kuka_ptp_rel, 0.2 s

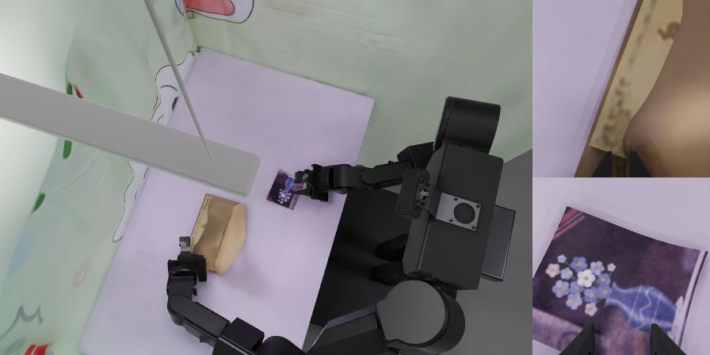R joints 13 9 30 -114 1 -15 53, 307 -72 15, 68 20 -70, 28 -96 0, 32. L joints 50 -33 -54 50 35 -58 -31, 535 221 24, 20 -52 -83, -94 -34 -1, 10. Camera 299 258 1334, 8 -24 -97, -95 -32 0

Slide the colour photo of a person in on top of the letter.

R: PTP_REL {A1 -0.54, A2 -2.14, A3 1.54, A4 1.37, A5 1.85, A6 -0.23, A7 -0.10}
R: GRIP(31.1)
L: GRIP(9.5)
